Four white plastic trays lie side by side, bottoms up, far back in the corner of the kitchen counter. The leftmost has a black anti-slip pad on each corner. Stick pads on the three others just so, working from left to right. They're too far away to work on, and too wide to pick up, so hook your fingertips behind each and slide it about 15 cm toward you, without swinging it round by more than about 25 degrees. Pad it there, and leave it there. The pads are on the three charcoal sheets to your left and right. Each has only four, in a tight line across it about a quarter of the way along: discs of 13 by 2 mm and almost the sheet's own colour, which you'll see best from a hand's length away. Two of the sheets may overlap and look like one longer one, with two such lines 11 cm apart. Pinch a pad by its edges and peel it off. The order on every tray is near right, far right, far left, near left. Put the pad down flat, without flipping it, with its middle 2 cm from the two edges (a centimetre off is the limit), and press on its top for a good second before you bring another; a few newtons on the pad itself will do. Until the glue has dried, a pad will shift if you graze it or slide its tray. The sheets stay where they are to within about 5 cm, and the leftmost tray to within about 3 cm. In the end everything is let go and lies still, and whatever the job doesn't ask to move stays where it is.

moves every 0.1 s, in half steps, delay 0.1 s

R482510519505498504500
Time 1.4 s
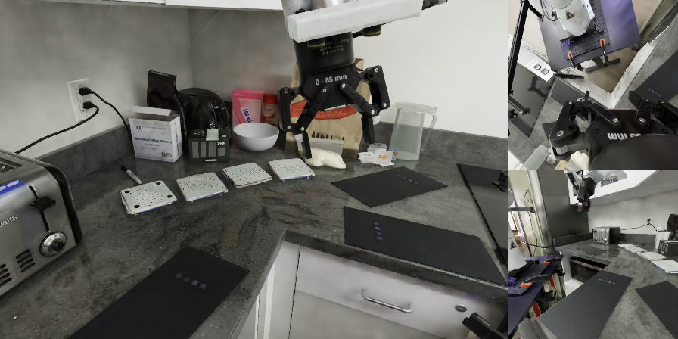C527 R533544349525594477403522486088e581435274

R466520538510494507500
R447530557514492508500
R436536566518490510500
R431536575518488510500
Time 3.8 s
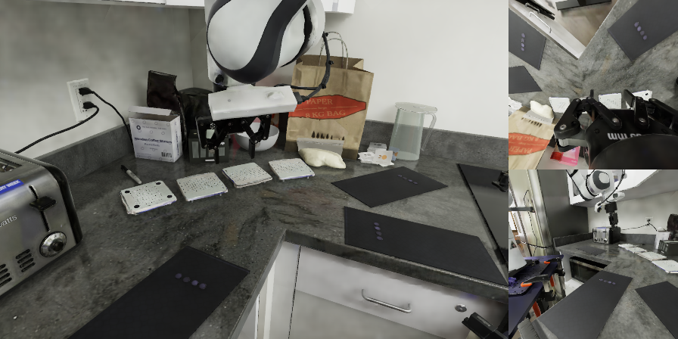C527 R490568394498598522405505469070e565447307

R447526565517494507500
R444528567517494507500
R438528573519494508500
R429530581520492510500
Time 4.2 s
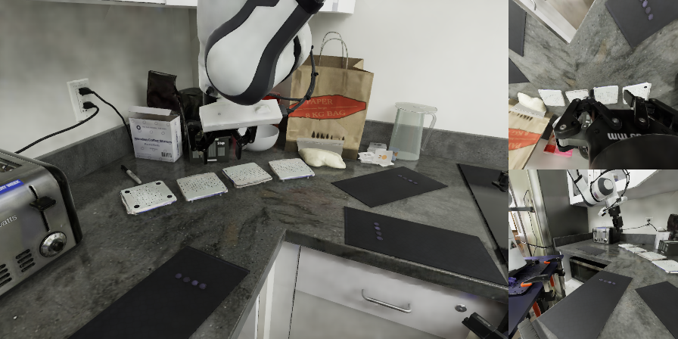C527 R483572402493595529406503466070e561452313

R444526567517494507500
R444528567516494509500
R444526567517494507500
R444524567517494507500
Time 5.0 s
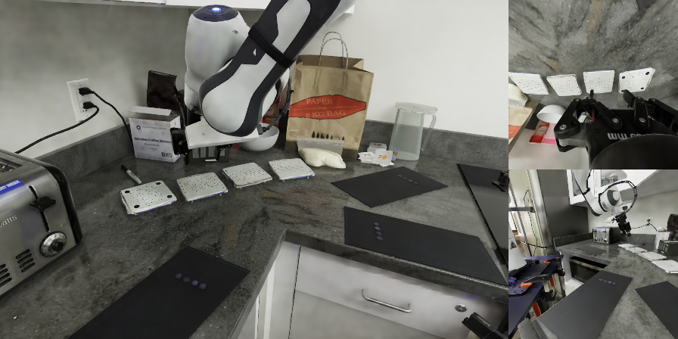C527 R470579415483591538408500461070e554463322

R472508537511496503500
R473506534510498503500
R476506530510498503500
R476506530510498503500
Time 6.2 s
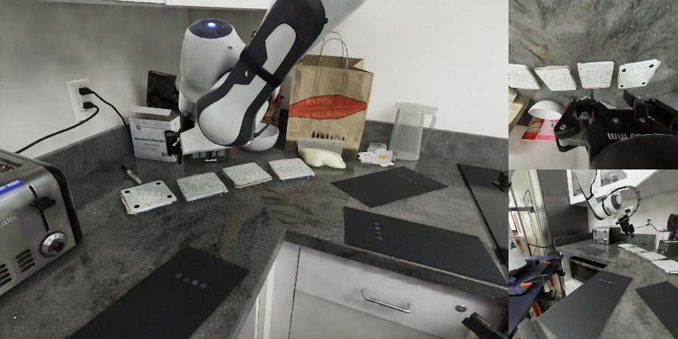C527 R465581421480588543409500459070e550469325

R495500509
R496500505
hold
hold
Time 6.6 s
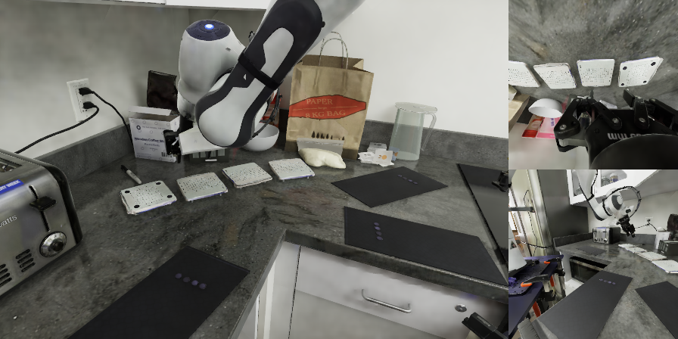C527 R464581423480587544409500459070e549470325

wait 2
R497510516
R494522534
R489538557500498500500
R486550575
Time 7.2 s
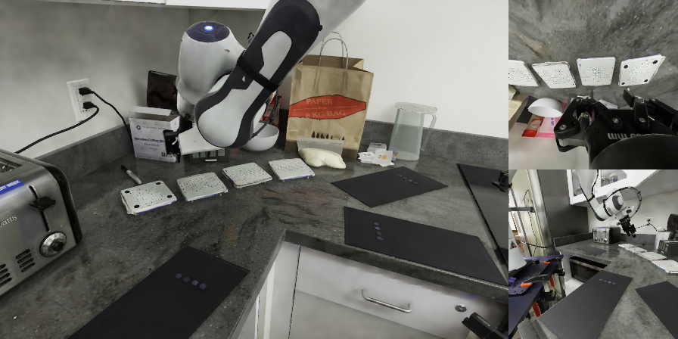C527 R463582425480587545409500459070e549472326

R487548569
R486550575496496499500
R481552578496496499500
R480546571494496500500
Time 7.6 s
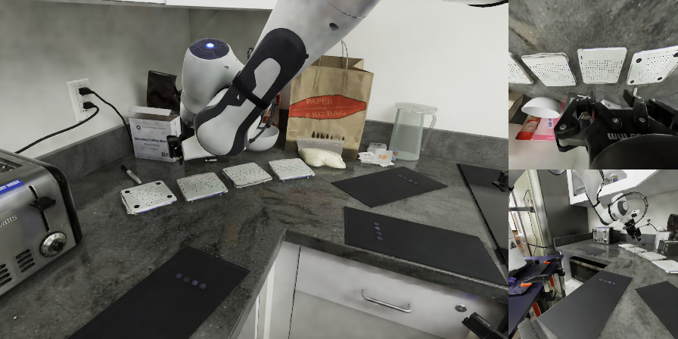C527 R462589436479586547409501458070e547484332

R480550573494496500500
R479556575494496500500
R481552569494498500500
R484562560495498503500
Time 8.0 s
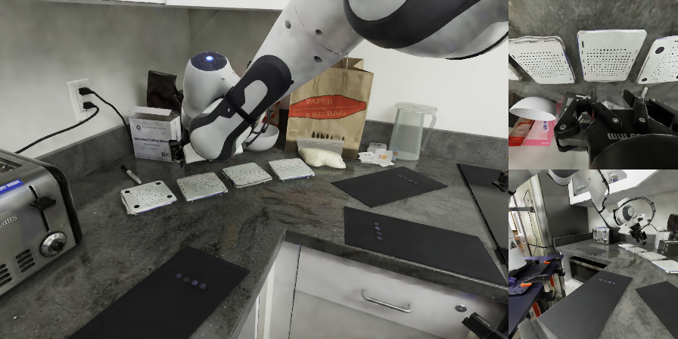C527 R460595444479586546410502456070e546495336

R485572550495498503500
R489566536493498502500
R492556527493498502500
R499534510493500502500
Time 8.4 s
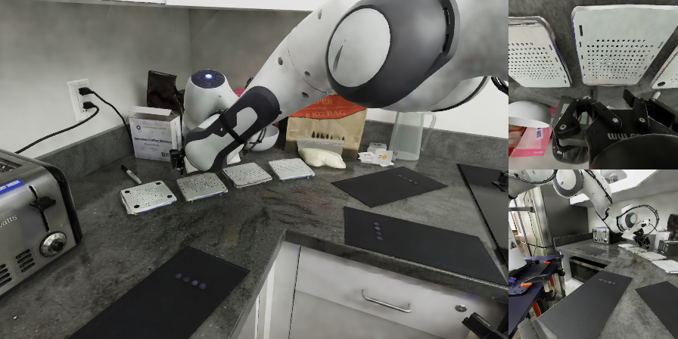C527 R458606450478586546411502455070e545510339

R507514498492500500500
R515502477488500498500
R523496459487500496500
R535496433481500494500
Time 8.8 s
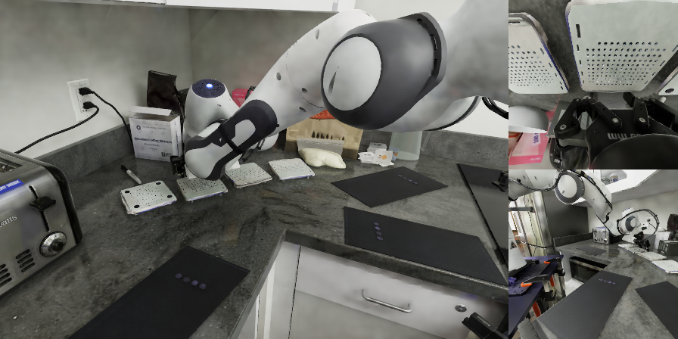C527 R458609450478586546411501455070e544514339

R547496408477500493500
R558496390476502491500
R566494380476502491500
R559490401479502494500
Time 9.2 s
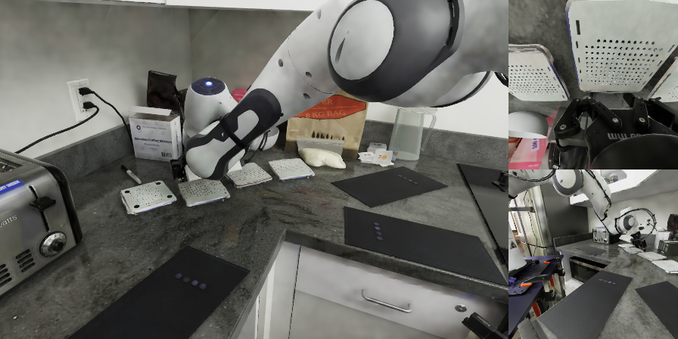C527 R461610440481590540411501454070e545504338

R562488400480502492500
R565488396480502492500
R554488412483500495500
R554488404483500495500
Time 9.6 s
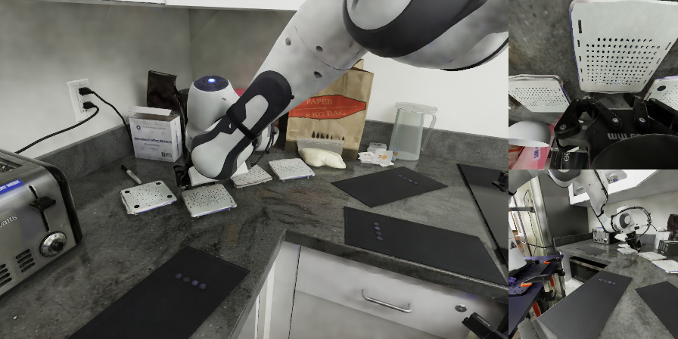C527 R466610430484593534411501455070e547494337

R556486400481500494500
R554486397481500494500
R552484399481502494500
R543484413485502495500
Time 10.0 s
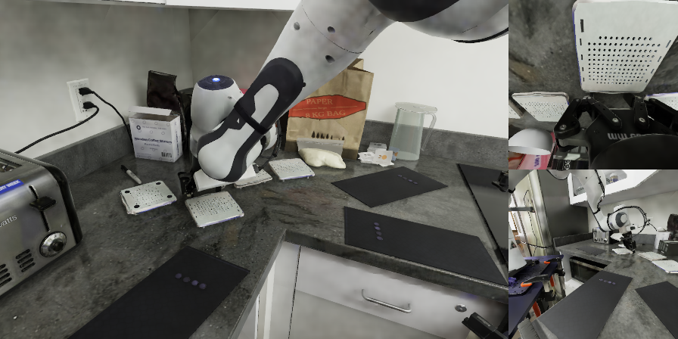C527 R471611421487595529411501454070e549487335

R535482425487502496500
R528482442488500498500
R522484454490500499500
R516474469492500500500
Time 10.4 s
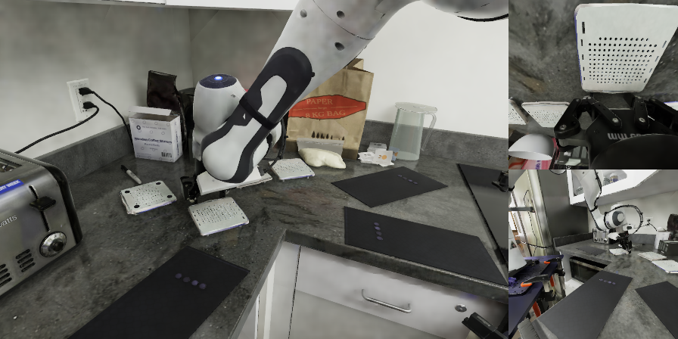C527 R474610416488596526411502455070e550482334

R510464480492500500500
R507438483494500500500
R507418483492500500500
R511412478492500498500
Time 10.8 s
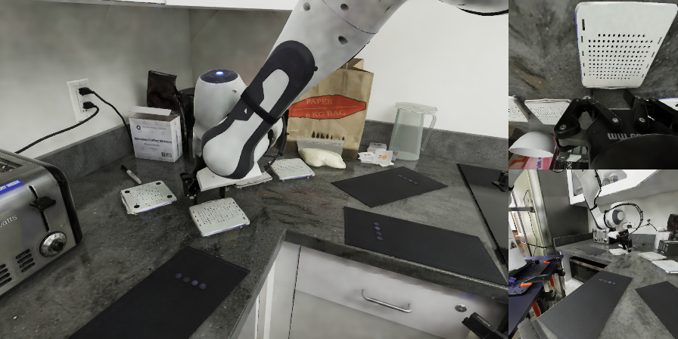C527 R473607417487595527411501455070e551480333

R515414471490500497500
R519438466489498497500
R522462463489498495500
R521482465489496495500
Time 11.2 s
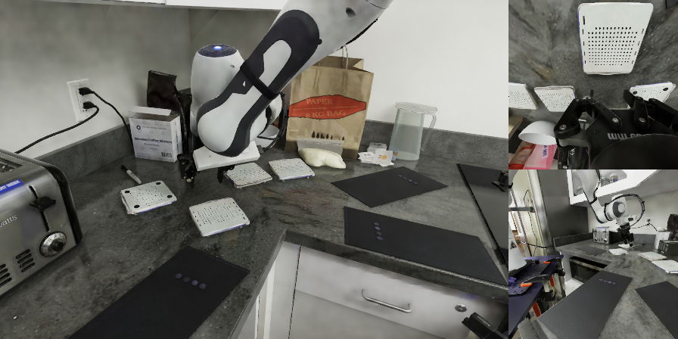C527 R472596418487595528410500456070e553476332

R521492465489496497500
R519494466490496497500
R518490470490498497500
R514488475492498498500
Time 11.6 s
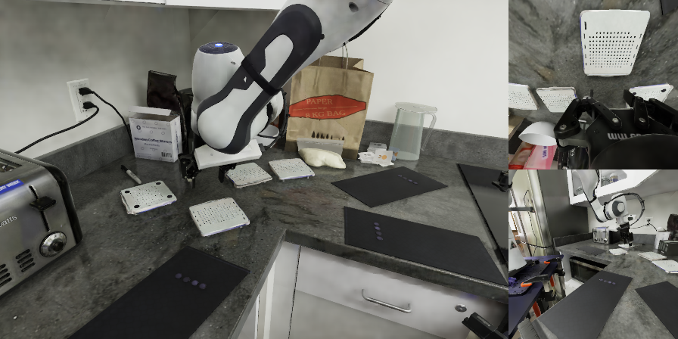C527 R474596416487596525410500456070e554474331

R510488482495498496500
R505490489
R504496495
hold
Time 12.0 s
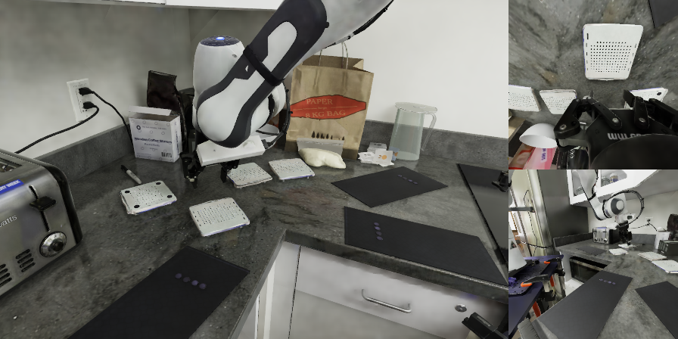C527 R475594413489597523411500455070e555472330

R499504504
R498506506
R496504505
R496504505
R496504505
R496504505
R496504505
R496504505
R494504479498492499500
R489502453497484497500
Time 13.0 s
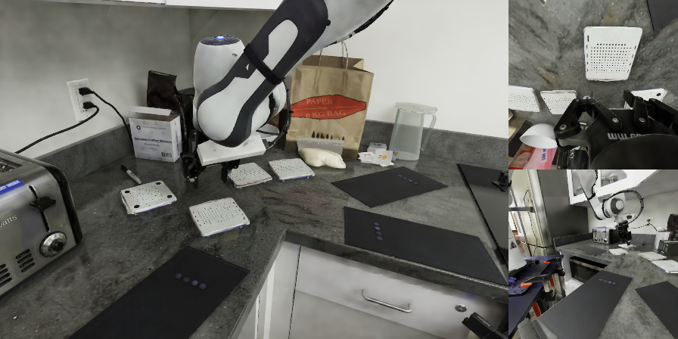C527 R475594413489597522411501454070e555471330

R486502423494476494481
R488498402492470493481
R494492396492468491484
R502484392493468489478
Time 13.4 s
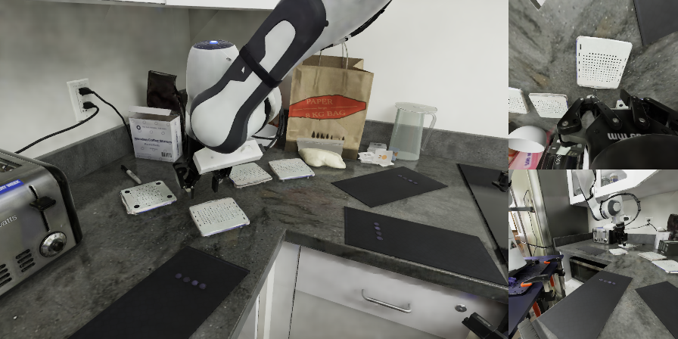C527 R472597404488598518417500445054e555470329

R508480392493468488485
R510480392493468488487
R512480393493468488490
R512482393493466488493
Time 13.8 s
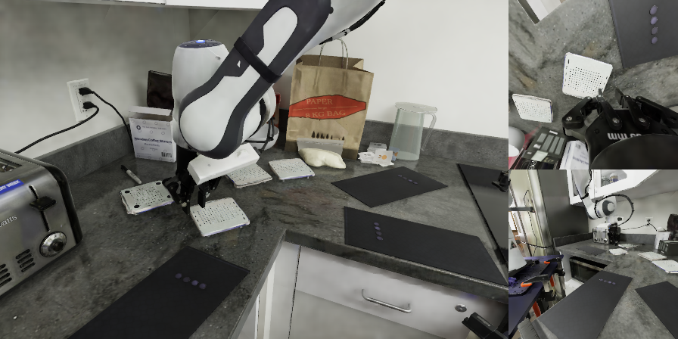C527 R469597389490599512427501432034e555467326

R511482395493466488495
R511484395493466488500
R511486395493468489500
R510486399493468489500
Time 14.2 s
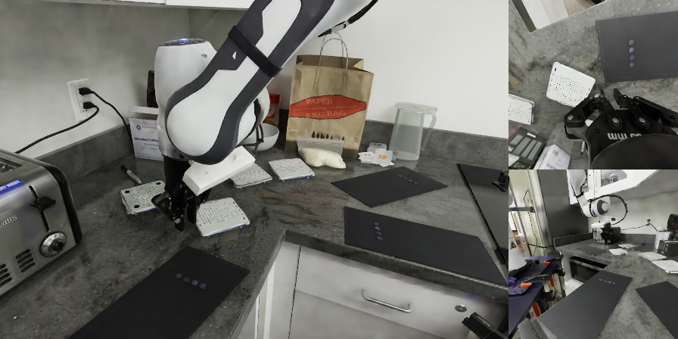C527 R468596374493600506439501421028e555463323

R511502407493470489500
R511514422495472490500
R513522437495476490500
R509524450496478493500
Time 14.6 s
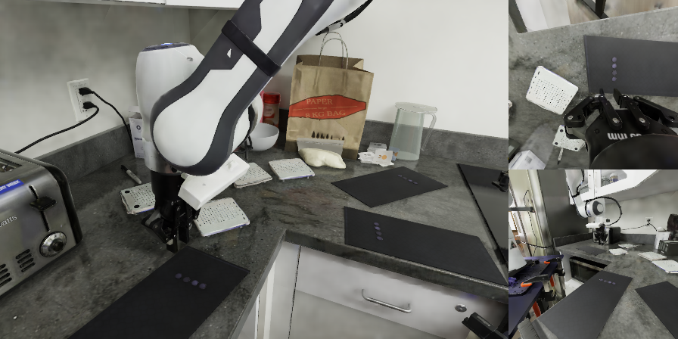C527 R467598360497600501451500413028e555462321

R505520464498484493500
R503522478501490496500
R502522488502494499500
R501524496
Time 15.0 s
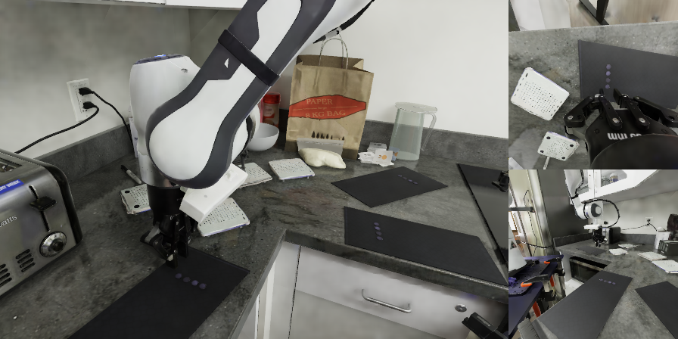C527 R468602355500600498458498409028e554463322

R502524501
R499522504
R496522505
R492522506506498502500
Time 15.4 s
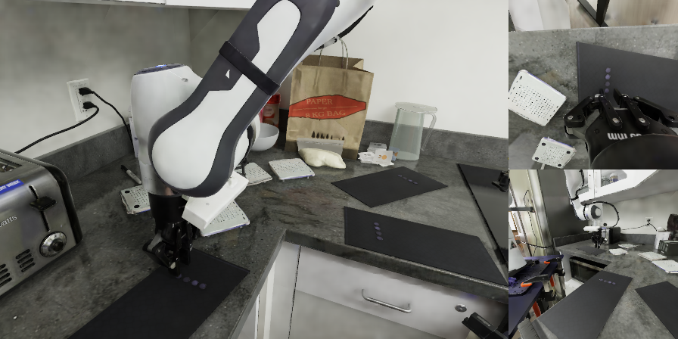C527 R469605354501600497459498409028e553464323

R489518507506498502500
R489512507506500502500
R486508510507500504500
R486504512507500504500
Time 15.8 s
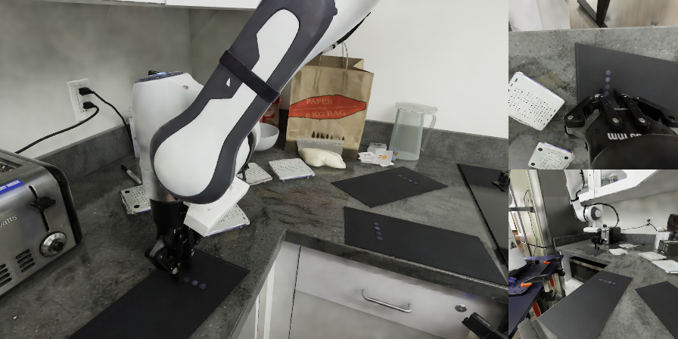C527 R470607353502600497459498409028e553465323

R486502512507500504500
R488502511508500502500
R489502509506500502500
R492502506
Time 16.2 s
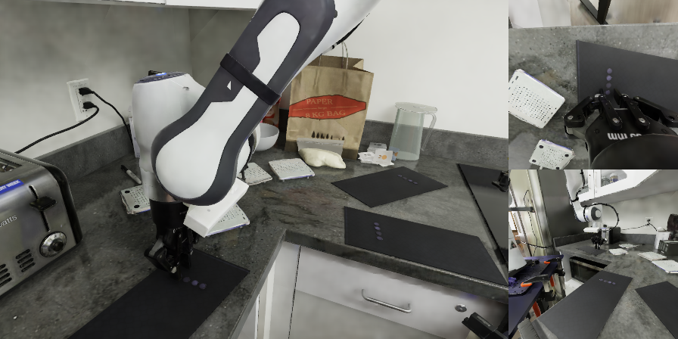C527 R469607354501600499460499409028e552465323

R495502503
hold
hold
hold
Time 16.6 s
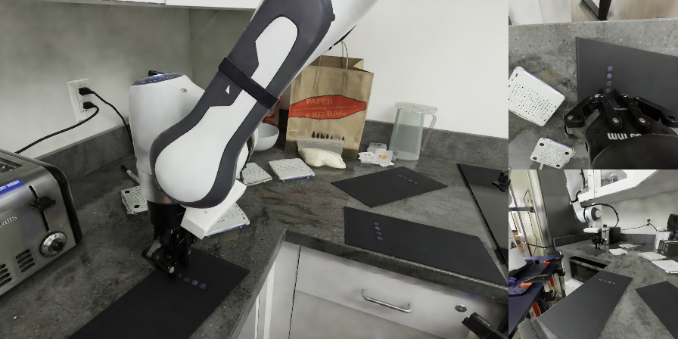C527 R468607354500600500459500409028e552466323

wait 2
R499502498
R495506496500502500500
R495510496
R495514496
R496516499
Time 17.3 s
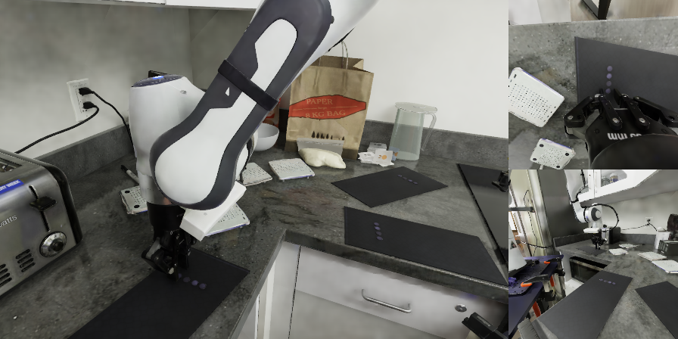C527 R468608354500600500459500409028e551466323

R498516499
R500514500
R499514502
R499512502
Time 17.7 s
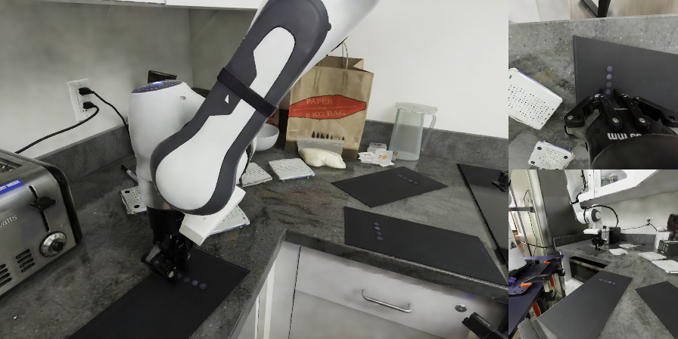C527 R468609354500600500459500409028e551467323

R499512502
R499512502
R499512502
R499512502
R499512502
R500512500
R499512502
R500512500
R499512502
R500512500
R500512500
R500512500
R500510500
R500508500
R500508500500500500472
R500508500500500500472
R500510500500500500475
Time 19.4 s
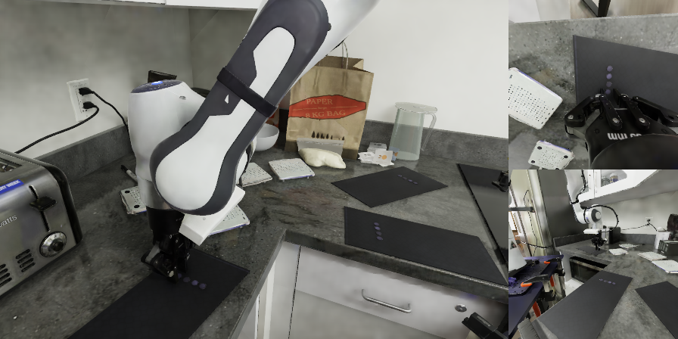C527 R467609354500600500459500409020e550467323

R502510499500500500485
R502510499498500499489
R502510499498500499489
R502510499498500499489
R502510499
R502510499
R502510499
R502510499
R504506499495500503490
R505502497491500503490
R506500495483500507490
R507496496476500509490
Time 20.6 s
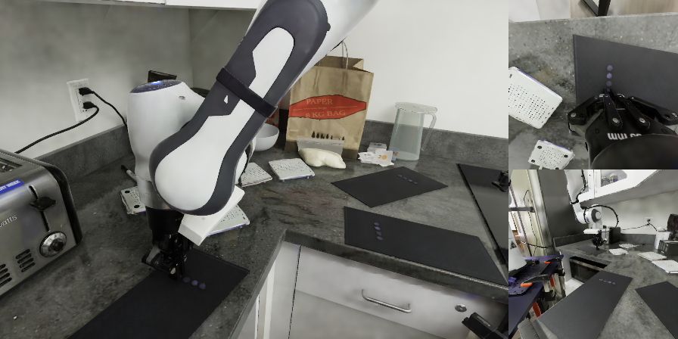C527 R467609354500600500458500409011e551467324

R507496496469500513490
R507494496466498515490
R507494496466498515490
R507492496467496513490
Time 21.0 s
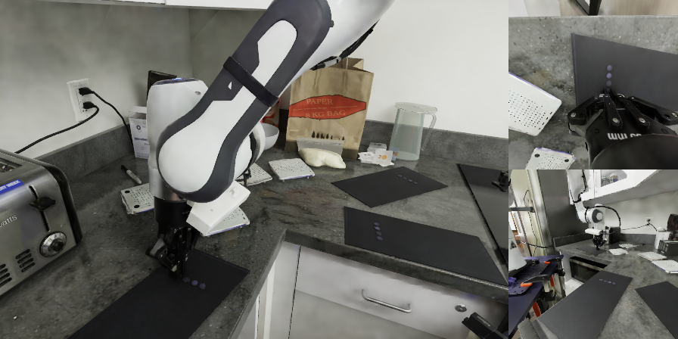C527 R467609354492599488458485411011e556469329

R508486494470496510490
R508478494473496506490
R513446500485496502490
R517414507494494498490
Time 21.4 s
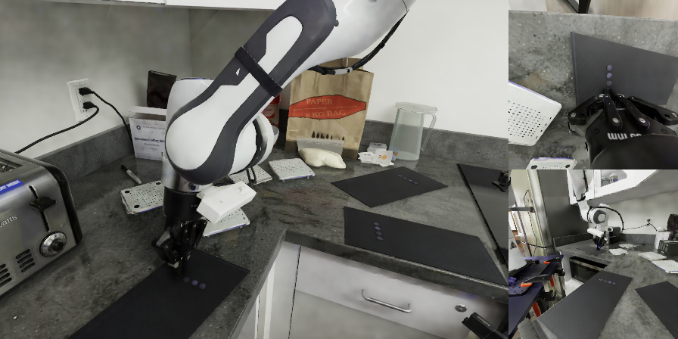C527 R468608355488597478458475413011e561471333

R530406526501494496490
R546406541507494492490
R560416552509494490490
R568436558510494488490
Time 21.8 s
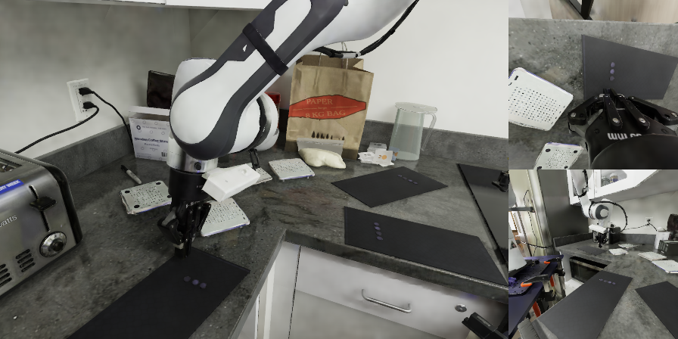C527 R470600362489598481458478412011e565468332

R573452562512494489490
R578466568512494487490
R561472546509492490490
R559474547509492490490
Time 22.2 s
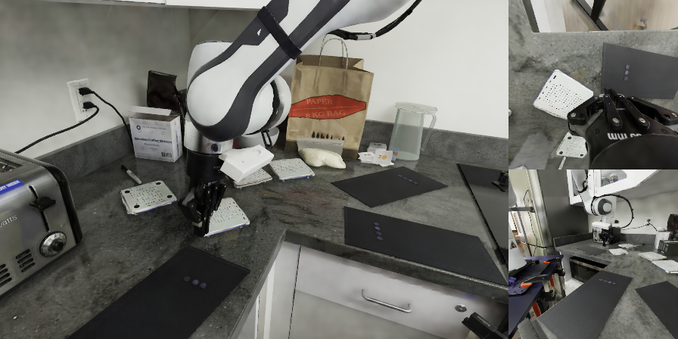C527 R479597373491599488457485411011e567465330

R559472553512492489490
R566472566514494488490
R554470550509494490490
R553476547509494490490
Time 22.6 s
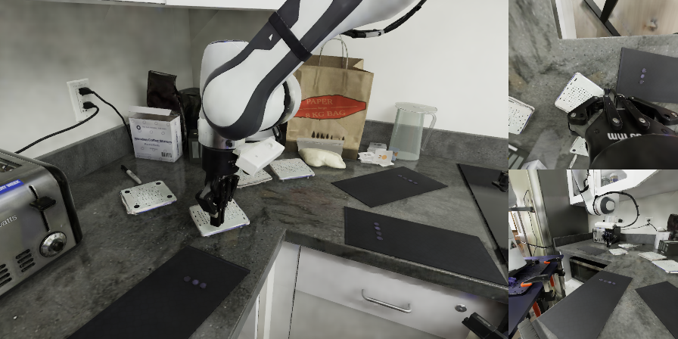C527 R485598382495600493457492410011e568465330

R549482544509494490490
R549486544509494490490
R544488541509494492490
R532486531506494494490
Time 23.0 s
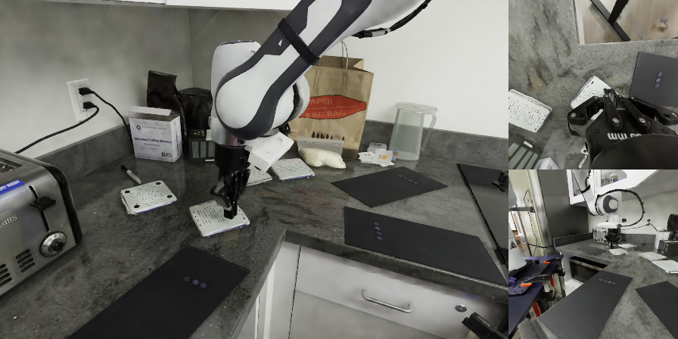C527 R492599389498600498457497410011e569465331

R521494521506494495490
R511498512502494499490
R505504506502494499490
R501506504
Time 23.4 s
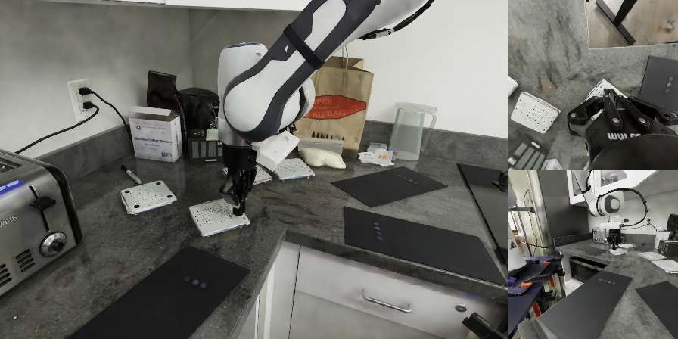C527 R495600392500600500458500409011e569466331

R501508504
R498506506
R500506506
R498500506
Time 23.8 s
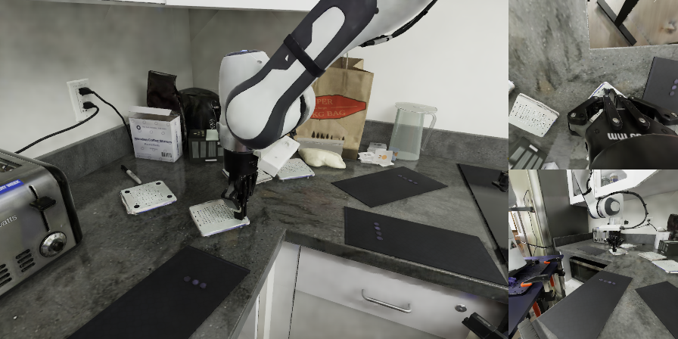C527 R496603392500600500458500409011e569467332

R496494505
R497488503
R495486503
R498486501
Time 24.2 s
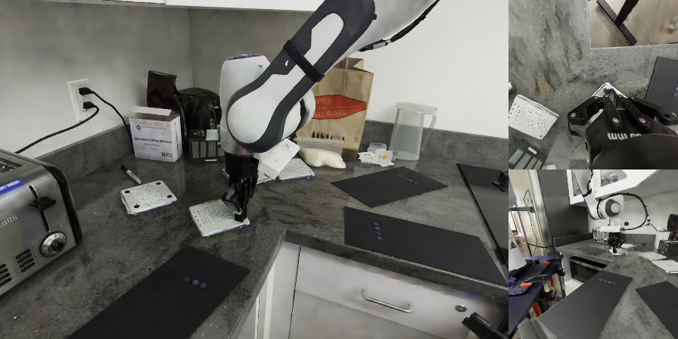C527 R495604393500600500458500409011e569468333

R498486501
R498486501
R500488500
R501490498
R504490495
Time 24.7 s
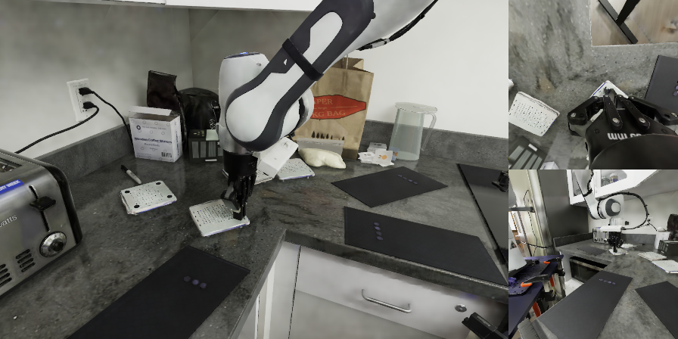C527 R495603394500600501459500409011e568468333

R504492495
R504494493
R504496493
R505498491
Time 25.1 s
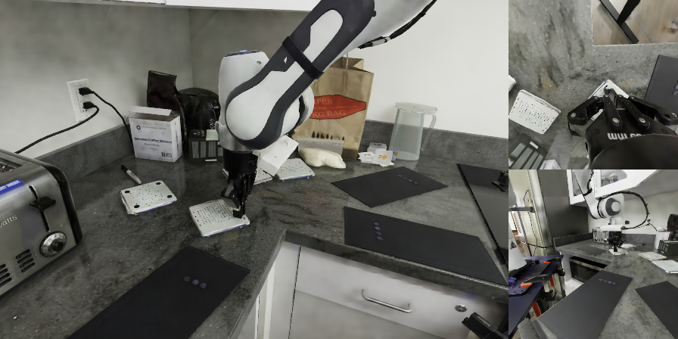C527 R495602394500600501460501408011e568467332

R505500491
R503500490
R502498492
R504498495
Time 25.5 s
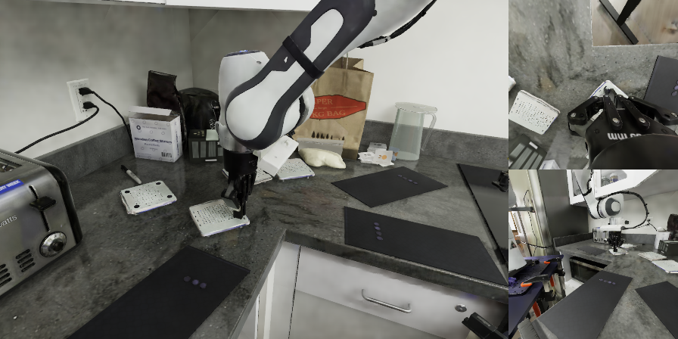C527 R495603393500600501460501408011e568467332

R503498497
hold
hold
hold
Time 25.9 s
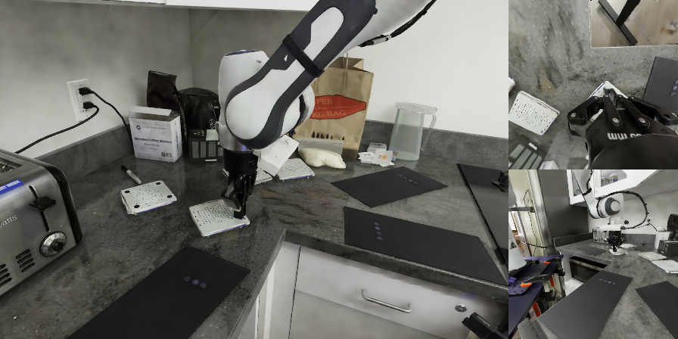C527 R495602393500600500460500408011e569467332

hold
R501506504
R500510508
R500512508
R498514508
R498514508
R498514508
R498514508
R498514508
R498514508
R497510510
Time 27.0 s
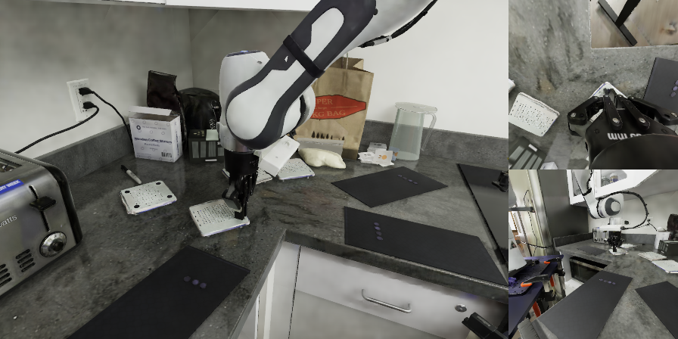C527 R496603393500600500460500409011e569467332

R495506511
R495504511
R495502509
R496500505
